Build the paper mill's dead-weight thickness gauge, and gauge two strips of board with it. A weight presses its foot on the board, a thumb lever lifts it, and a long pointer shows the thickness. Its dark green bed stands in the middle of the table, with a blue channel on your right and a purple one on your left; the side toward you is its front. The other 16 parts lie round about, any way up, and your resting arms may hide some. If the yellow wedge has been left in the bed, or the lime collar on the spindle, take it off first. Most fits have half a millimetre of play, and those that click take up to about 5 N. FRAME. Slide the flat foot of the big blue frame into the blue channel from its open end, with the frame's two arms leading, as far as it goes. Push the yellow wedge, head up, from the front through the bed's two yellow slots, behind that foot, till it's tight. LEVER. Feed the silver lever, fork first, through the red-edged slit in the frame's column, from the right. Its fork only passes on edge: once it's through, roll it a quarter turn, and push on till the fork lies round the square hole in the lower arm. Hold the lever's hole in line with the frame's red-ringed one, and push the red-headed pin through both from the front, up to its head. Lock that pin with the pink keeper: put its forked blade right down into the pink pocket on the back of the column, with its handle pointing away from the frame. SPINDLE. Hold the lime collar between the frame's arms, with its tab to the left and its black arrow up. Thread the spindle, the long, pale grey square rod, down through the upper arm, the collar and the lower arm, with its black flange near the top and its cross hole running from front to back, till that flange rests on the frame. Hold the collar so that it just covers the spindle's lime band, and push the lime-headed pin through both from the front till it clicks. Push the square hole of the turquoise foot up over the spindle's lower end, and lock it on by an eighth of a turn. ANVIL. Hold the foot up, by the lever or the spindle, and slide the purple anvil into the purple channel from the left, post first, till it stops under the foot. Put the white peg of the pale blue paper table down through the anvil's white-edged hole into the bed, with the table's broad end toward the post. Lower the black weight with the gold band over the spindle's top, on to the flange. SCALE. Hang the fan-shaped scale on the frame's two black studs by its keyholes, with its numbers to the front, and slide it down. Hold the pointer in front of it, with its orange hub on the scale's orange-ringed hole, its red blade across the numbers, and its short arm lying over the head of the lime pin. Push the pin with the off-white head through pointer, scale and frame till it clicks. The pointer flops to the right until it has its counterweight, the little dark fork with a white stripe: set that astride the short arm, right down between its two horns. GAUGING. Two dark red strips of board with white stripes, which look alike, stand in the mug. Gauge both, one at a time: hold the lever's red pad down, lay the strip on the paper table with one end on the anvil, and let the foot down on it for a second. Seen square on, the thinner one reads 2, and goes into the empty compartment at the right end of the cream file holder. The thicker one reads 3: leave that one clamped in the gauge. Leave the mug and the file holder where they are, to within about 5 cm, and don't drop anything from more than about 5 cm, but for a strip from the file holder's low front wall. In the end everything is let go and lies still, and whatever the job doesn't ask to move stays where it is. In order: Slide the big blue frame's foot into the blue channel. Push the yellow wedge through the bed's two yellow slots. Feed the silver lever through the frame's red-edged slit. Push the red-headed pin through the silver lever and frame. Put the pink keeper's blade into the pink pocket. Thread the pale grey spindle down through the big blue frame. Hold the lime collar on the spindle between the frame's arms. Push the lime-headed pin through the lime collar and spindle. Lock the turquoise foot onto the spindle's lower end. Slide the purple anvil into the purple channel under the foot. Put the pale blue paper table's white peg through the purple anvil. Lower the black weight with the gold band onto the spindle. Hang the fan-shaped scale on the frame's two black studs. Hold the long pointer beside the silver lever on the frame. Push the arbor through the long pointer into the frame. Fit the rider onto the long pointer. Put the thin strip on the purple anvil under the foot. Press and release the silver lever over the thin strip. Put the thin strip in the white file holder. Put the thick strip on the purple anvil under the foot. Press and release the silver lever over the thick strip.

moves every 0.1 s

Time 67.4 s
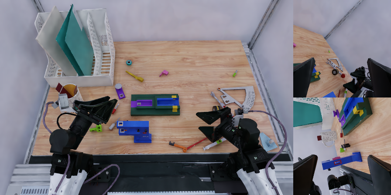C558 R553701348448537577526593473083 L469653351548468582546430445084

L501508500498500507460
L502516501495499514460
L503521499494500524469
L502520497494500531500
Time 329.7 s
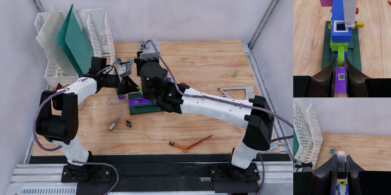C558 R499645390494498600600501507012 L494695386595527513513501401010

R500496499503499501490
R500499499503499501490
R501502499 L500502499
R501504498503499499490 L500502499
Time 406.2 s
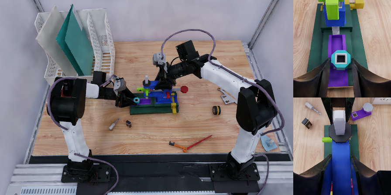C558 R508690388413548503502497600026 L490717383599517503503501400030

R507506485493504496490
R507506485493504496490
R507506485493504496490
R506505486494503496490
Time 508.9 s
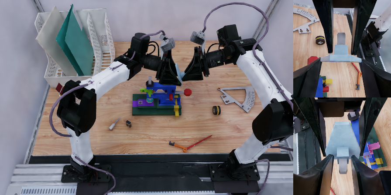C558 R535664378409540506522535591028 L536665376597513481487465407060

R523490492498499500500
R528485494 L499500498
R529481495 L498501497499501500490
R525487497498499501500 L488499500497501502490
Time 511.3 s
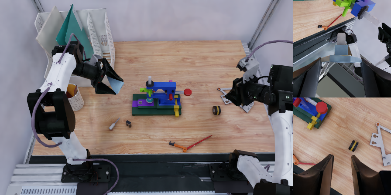C558 R581672362462558571588499548028 L473678375578562508553428544060

R530508501505522495500 L483523487460461514490
R525506503503517496500 L491526497461459514490
R521507504502514497500 L495530503461455515490
R517505505501510498500 L505534512462453515490
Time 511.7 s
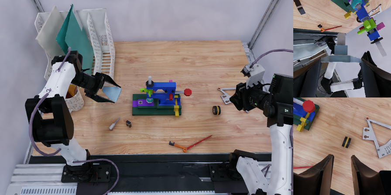C558 R585673360472556578593495536028 L469689373565576506537461584060

R514503506501508498500 L513537519464453515490
R512501507500506499500 L529537526470460513490
R511500508500505499500 L539536533476465511490
R511500507500505499500 L543535534483476507490
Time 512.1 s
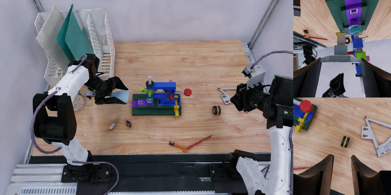C558 R586674360474555579594495534028 L478701377553585501511492599060

R510501507500505499500 L544532533489484504490
R509501507500504499500 L536522530495489502490
R506501505499503499500 L530512528500492500490
R504501503 L524507522503495499490
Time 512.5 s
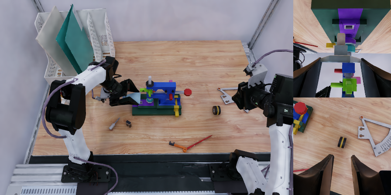C558 R588674362477556580595495531028 L489713382550587496504502600060

L521508517503496499490
L516508510502498499490
R499497499 L513508505500499500490
R499497499 L507505502
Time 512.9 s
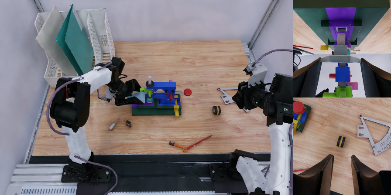C558 R589674362478557579595494530028 L494716385550587498503500600060

R499497500 L503502501
R499497499
R499497499
R499497500
R500498500
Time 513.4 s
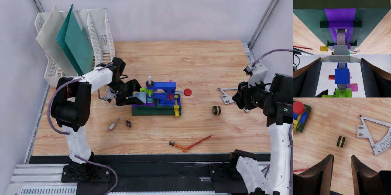C558 R589674362478557580595494530028 L494717385550587498503501600060

R500498500
hold
R499498500
R499498500
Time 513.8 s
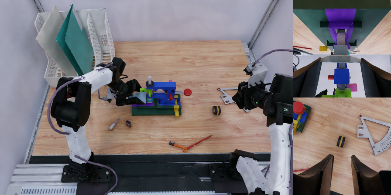C558 R589674362478556580595494530028 L494717385550587498502501600060

R499498500
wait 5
L499500502
L498502503500500499490
L498504503
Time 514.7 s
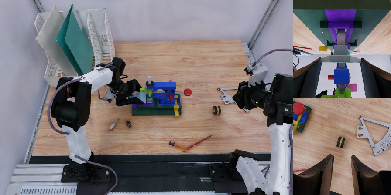C558 R589674362478556580595494530028 L494717385550587498502501600060

L498506503500500498490
L500507502
L500508502
L499510502
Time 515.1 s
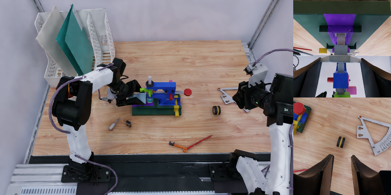C558 R589674362478556580595494530028 L494718385550587497502502600060

L499512501
L499512501
L498514500
L498517499
L498519499500500498490
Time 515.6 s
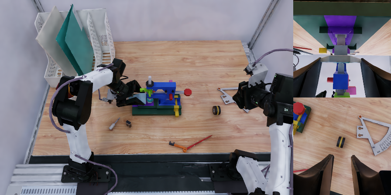C558 R589674362478556580595494530028 L494719385551586497501503600060

L498519499
L498517500
L498509499
L498505499
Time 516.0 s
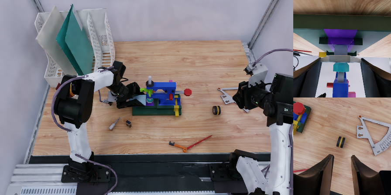C558 R589674362478556580595494530028 L494723385551586496501503600060

L498503499
L498503499
L499503499
L499503499
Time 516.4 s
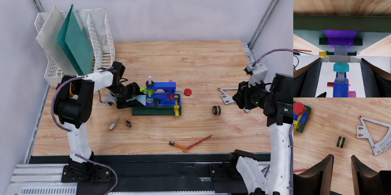C558 R589674362478556580595494530028 L494723385552585497502503600060

L499503499
L499503499
L499503499
L499503499
L499503499
L499503499
L499502499
L499501500
L500501500500500500490
hold
L500500500500500500517
L499501500500500500517
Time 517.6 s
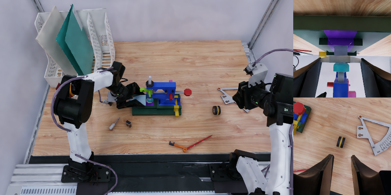C558 R589674362478556580595494530028 L494723385552585497502502600067

L500501500500500500516
L499501498
L498501496
L498501496
L498501496
L499500497
L499500498
L499500498
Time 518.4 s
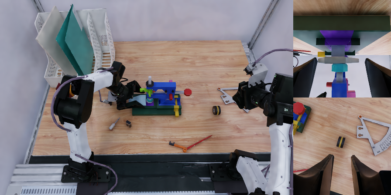C558 R589674362478556580595494530028 L494723386553585498502501600076

hold
hold
hold
hold
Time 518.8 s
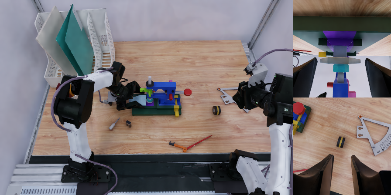C558 R589674362478556580595494530028 L494723385552585497502502600076

hold
hold
R500505500495506506500 L500500500
R499510501489513513500 L499500498499500500500
R499518503481522520500 L495494496498501500500
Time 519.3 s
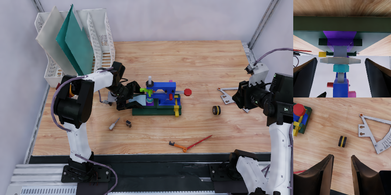C558 R588674362480558579597500525028 L494723385552585497502503600076

R500526506475528526500 L490488494497501501500
R501533508470535529540 L486479496
R502536508467540530540 L484470500
R501535508466544528536 L488465507504500498500
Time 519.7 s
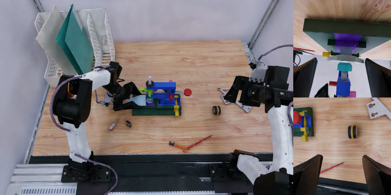C558 R587684364484575564596528491067 L490722383551586492501508600076

R501534508467546526509 L491465509506500497500
R501535508467549523506 L496471507506500497500
R501535507467550520500 L500477506505501498500
R501535508467552516500 L502482505504501498500
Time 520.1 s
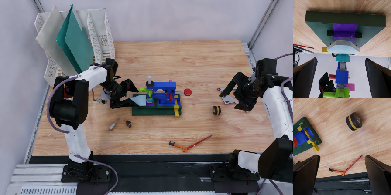C558 R586694367488590541574535443074 L487718384551586494501507600076

R502536507467553512500 L503483505505501498500
R503536506468553508500 L503484505505500498500
R503536504469552504500 L503484505505500498500
R504533503472547500500 L503485505504500498500
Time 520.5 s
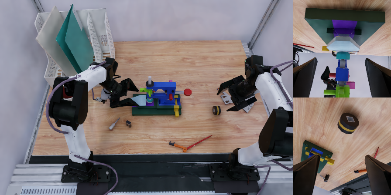C558 R584704371493599516537517409074 L487716385551586495501505600076

R503530502475542498500 L503488505503500498500
R503527501480532496500 L502494503
R504524499485524496500
R503522494489514496500 L500502498
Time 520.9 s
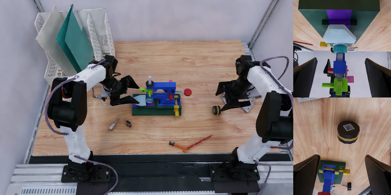C558 R583711375497600501509501400074 L488713386553585497501502600076

R503521491491507497500 L500502498
R503516489493503498500 L500503499
R503514489494502498500 L499503499
R503512488494501498500 L500502499
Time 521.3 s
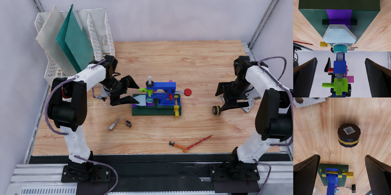C558 R583713375498600500505500400074 L488713386553585497501502600076

R503512487494501498500 L500502499
R503512486494501499500 L500502499
R502512486494501499500 L500502499
R502510487494501499500 L500502499
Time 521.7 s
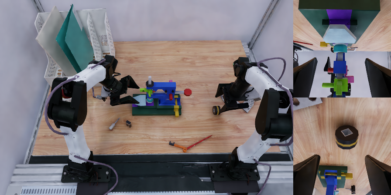C558 R583715374499600498505498400074 L488713386553585497501502600076

R502507491495501499500 L499502499
R502503494497500499500 L500502499
R501501496 L500502499
R500500496 L500502499
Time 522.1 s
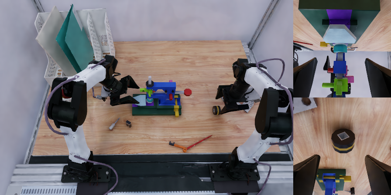C558 R584716373500600496504496400075 L488713386553585497501502600076

R500499497 L499502499
R500499498 L499502499
R500499498 L500502499
L500502499
L499502499
